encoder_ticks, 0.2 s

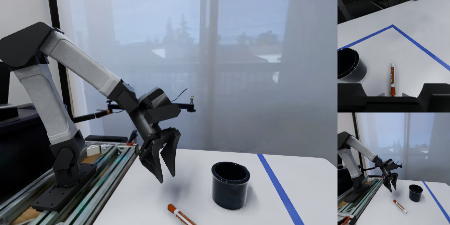R joints 21 76 35 -16 44 46, 288 7 103, 61 -51 -61, -64 -77 1, 39. Camera 375 -425 403, -17 95 -28, 99 17 -2
2281,2911,2443,1864,2545,2575,39

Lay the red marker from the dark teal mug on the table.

done
